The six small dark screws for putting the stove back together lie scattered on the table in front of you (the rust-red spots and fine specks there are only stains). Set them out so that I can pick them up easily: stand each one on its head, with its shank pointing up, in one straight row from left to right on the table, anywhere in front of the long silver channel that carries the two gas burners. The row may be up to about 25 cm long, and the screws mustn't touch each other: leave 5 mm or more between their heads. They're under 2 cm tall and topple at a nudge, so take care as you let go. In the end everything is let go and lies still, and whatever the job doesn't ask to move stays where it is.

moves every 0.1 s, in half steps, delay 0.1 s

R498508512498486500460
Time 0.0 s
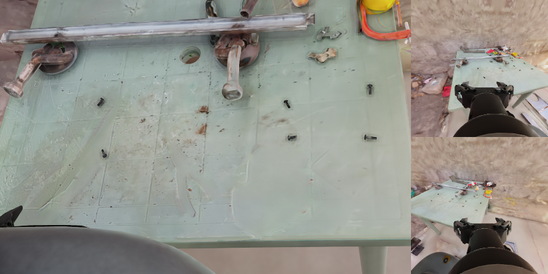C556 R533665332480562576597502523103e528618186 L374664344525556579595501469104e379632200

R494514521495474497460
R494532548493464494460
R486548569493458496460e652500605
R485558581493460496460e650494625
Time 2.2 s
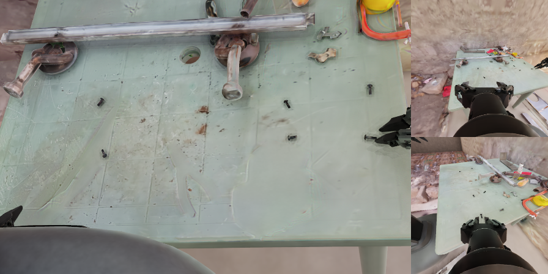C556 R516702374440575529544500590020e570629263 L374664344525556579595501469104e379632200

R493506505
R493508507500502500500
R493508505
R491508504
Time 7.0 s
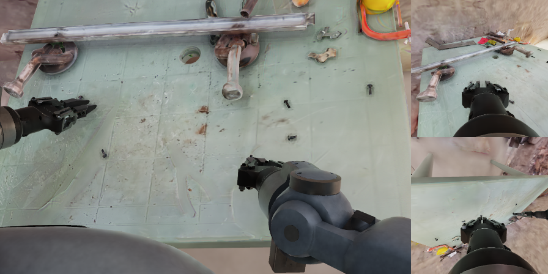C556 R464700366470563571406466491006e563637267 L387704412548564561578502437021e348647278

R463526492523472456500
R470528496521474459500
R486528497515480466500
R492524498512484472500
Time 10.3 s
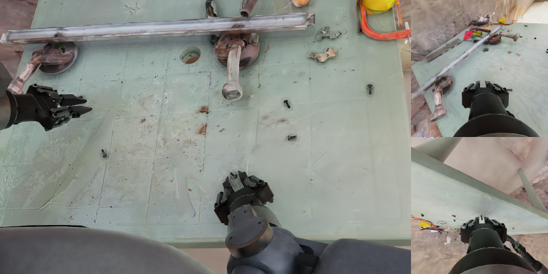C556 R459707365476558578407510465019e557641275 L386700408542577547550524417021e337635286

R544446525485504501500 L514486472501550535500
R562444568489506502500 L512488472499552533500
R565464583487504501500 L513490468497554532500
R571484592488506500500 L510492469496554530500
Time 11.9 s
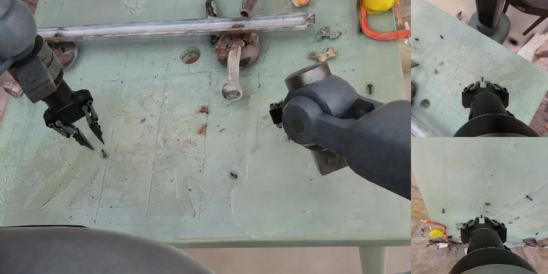C556 R485706396482576563404501471019e563626293 L391703386510598486410503457021e342616319

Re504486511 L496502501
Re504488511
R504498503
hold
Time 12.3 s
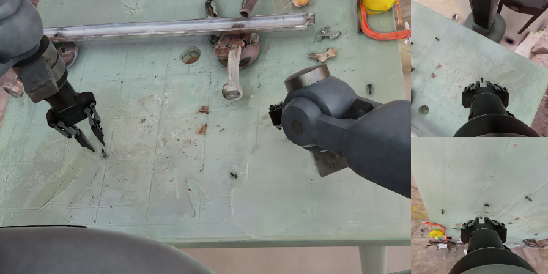C556 R485706396482576562404501471019e563625294 L391704386508598484408502461021e342613322

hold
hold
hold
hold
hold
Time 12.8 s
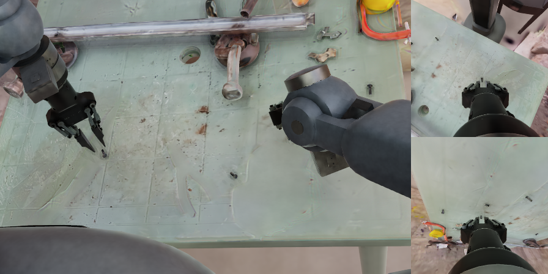C556 R485706396482576562404501471019e563625294 L391704386508598484408501461021e342613322

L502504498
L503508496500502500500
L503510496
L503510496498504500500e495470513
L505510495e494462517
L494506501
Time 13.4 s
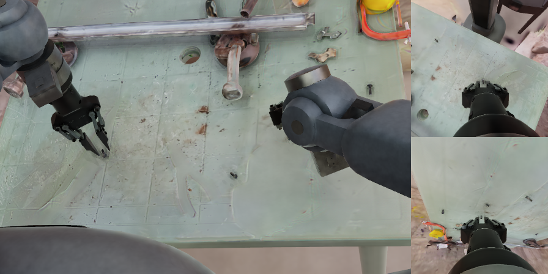C556 R485706396482576562404501471019e563625294 L392706385509598483407502463021e342611323

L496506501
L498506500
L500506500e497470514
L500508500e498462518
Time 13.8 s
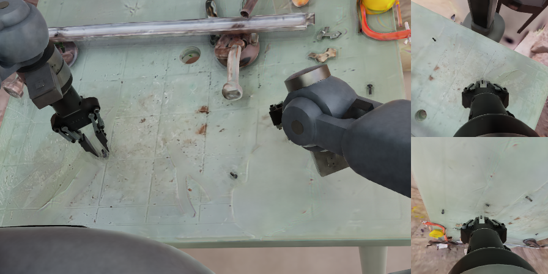C556 R485706396482576562404501471019e563625294 L392707385508598483407502463021e342609324

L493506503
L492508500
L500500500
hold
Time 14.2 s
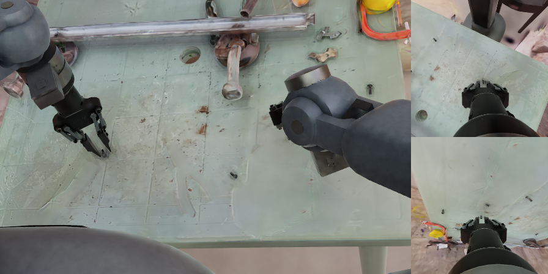C556 R485706396482576562404501471019e563625294 L393708385509598484407502463021e342604326

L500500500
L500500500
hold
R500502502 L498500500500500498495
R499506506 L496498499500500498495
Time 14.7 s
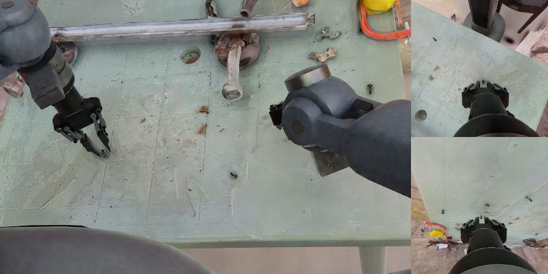C556 R485706396482576562404501471019e563625294 L392708385508598483407502463020e342604326

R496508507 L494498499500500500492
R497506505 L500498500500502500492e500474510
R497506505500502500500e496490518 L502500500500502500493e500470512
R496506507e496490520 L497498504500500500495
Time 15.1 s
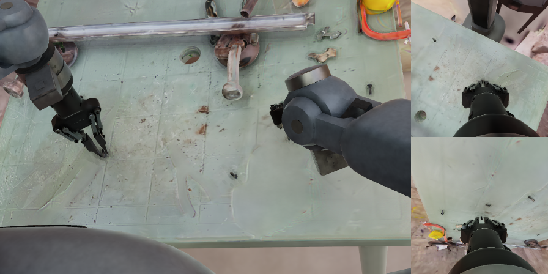C556 R485708397482576562404501472019e562625295 L392708385509598483407502463011e341602327

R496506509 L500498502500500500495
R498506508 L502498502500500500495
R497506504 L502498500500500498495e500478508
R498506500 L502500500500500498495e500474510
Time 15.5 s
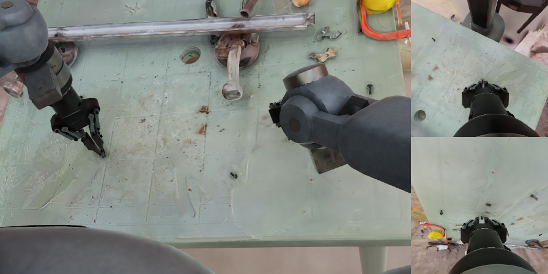C556 R485709399483576563404501473019e562624297 L392708385509598483407503463007e342600328

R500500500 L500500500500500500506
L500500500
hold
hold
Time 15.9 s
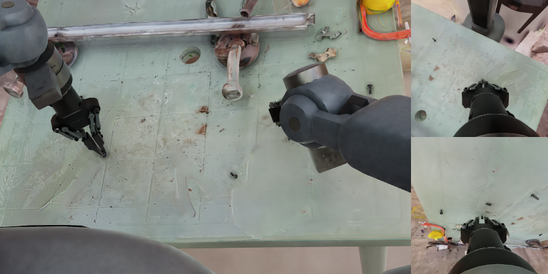C556 R485709399483576563404501473019e562624298 L392708385509598483407502463007e342598328

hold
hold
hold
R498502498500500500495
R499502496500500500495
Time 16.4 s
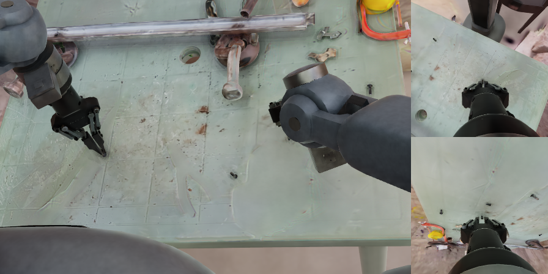C556 R485709399483576563404501472018e562624298 L392707385509598483407503463007e342598329

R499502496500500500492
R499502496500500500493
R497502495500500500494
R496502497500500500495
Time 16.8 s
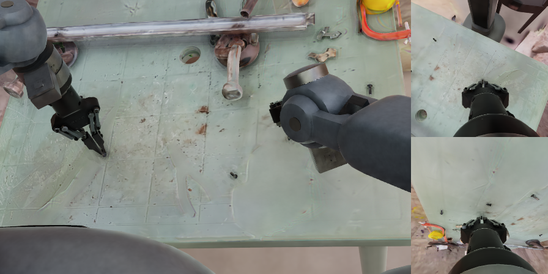C556 R485709399483576563404501473009e562624297 L392707385509598483407503463007e342598329

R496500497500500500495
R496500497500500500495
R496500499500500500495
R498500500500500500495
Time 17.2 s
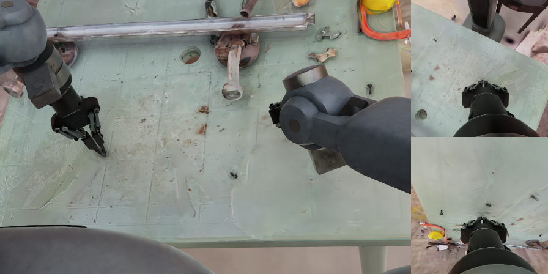C556 R485709398483576563404501473006e562624297 L392707385509598483407503463007e342598329

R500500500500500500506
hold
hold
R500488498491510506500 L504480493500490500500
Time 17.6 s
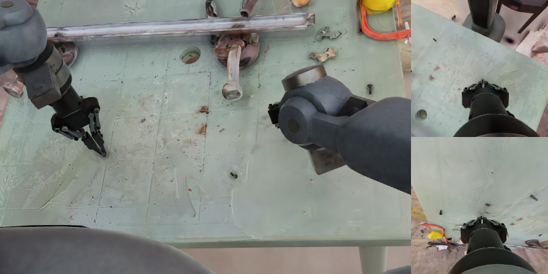C556 R484709398483576563404501473007e561624298 L392707385509598483407503463007e340597328

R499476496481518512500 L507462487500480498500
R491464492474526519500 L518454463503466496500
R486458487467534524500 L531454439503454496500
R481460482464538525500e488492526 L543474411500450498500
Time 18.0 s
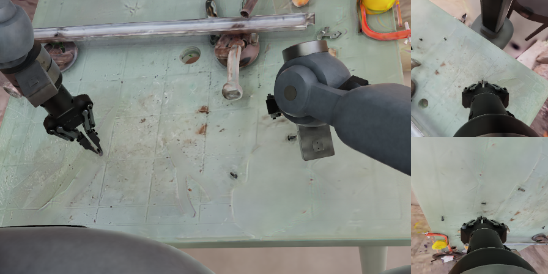C556 R484705394484584551401488490007e560625299 L393701380513598487417504444007e335595324

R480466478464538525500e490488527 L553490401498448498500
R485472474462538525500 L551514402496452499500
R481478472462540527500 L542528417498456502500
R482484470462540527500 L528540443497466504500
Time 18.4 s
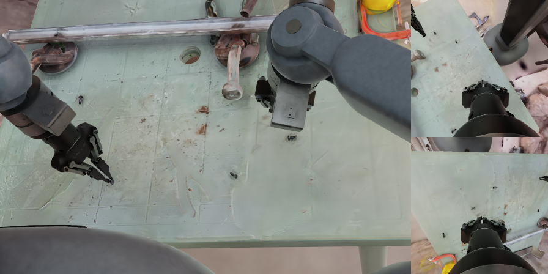C556 R478699386478593530407470523007e558625302 L401701363517598492445503417007e328595314

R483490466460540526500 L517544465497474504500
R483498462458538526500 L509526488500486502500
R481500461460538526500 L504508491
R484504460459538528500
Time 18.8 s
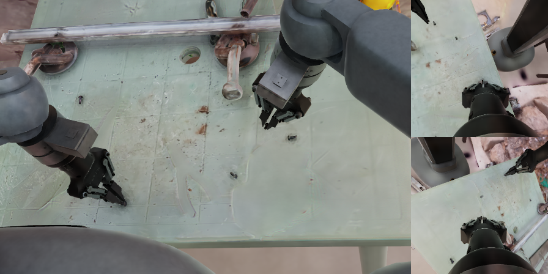C556 R472696378465593510425466557007e556627302 L404708357516598494458501409007e327598312

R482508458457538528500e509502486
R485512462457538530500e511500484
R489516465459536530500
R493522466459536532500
